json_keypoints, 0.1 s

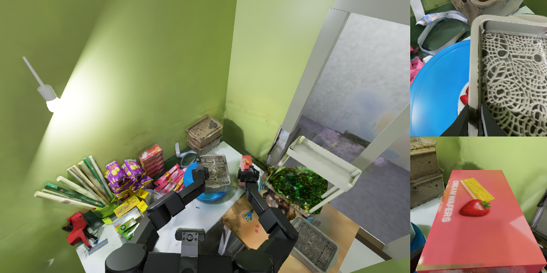R 644 -312 179, 97 0 -26, 0 -100 -1, 87. L 620 -10 178, 71 0 -70, 11 -99 12, 12. Camera -108 -43 1290, 68 1 -73, 3 -100 1
{"right": {"points": [527.9, -311.9, 210.1, 643.8, -258.3, 179.4, 643.8, -365.0, 178.6]}, "left": {"points": [534.0, -9.4, 261.7, 621.6, -25.6, 179.7, 618.0, 5.8, 175.8]}}

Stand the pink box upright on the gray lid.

{"right": {"points": [527.9, -312.0, 210.2, 643.7, -257.7, 179.3, 643.8, -365.5, 178.6]}, "left": {"points": [532.3, -9.1, 260.7, 619.1, -20.3, 178.0, 617.0, -0.6, 175.6]}}
